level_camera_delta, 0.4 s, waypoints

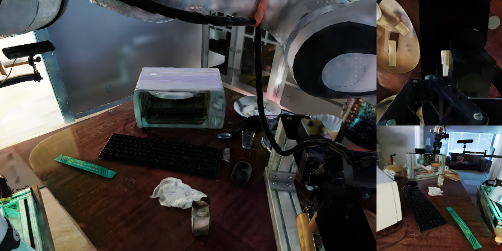R 256 367 298, 0 100 6, -98 -1 19, 66. Camera 655, 0 57 82, 100 0 0

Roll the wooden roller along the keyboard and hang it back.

R498477500500500500507
